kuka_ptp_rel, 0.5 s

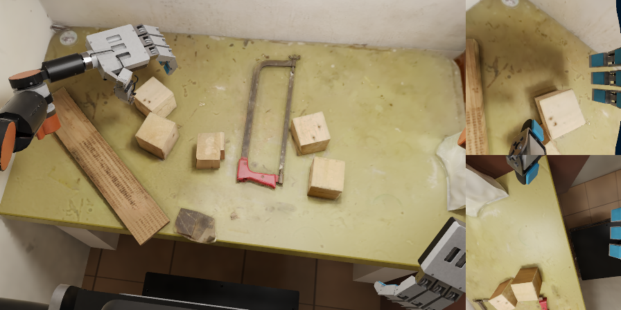R joints 19 85 73 67 -158 -98 -18, 272 -482 152, 55 0 -84, 48 -82 32, 141, tips -102 -34 150, -164 -200 127, -134 -219 125, -105 -236 123. L joints -22 95 106 -69 -115 -64 -39, 621 260 118, -2 23 -97, 93 -35 -11, 107, tips -103 46 144, -137 174 141, -106 188 141, -74 198 139. Camera 62 -55 1167, 35 4 -93, 12 -99 0

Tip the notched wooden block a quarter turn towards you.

R: GRIP(141.5)
L: PTP_REL {A1 3.38, A2 -0.13, A3 -0.28, A4 2.17, A5 -1.28, A6 0.26, A7 1.46}
L: GRIP(102.8)
L: SET_index({index_x 2.7, index_y -4.1, index_z 0.9})
L: SET_middle({middle_x 2.1, middle_y -3.4, middle_z 0.6})
L: SET_ring({ring_x 3.5, ring_y -6.4, ring_z 0.5})
